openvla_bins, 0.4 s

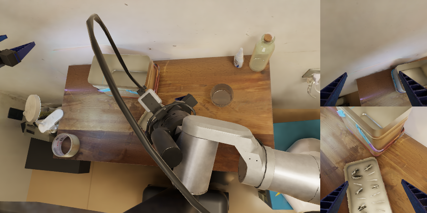R 10 16 634, -24 -26 94, 74 -68 0, 103. L -380 -176 563, 41 -61 68, 91 27 -30, 103. Camera 705, -25 -25 -94

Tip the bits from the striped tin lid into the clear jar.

101 165 139 124 120 99 255 128 128 128 128 128 128 255
